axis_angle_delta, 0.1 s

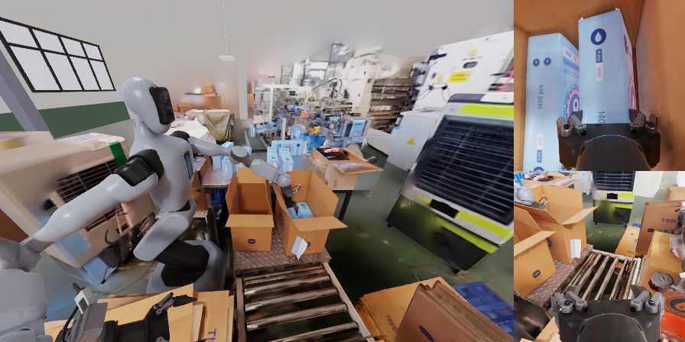R 305 -568 180, 70 39 -60, 50 -87 1, 90. L 718 102 -145, 21 -19 -96, -98 -9 -20, 78. Camera 440 -743 682, 3 88 -47, 100 -3 0

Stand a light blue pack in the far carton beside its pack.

left position: -1.5 0.0 -2.1; rotation: 0.04 0.99 0.10 1.5; gripper: 3.9
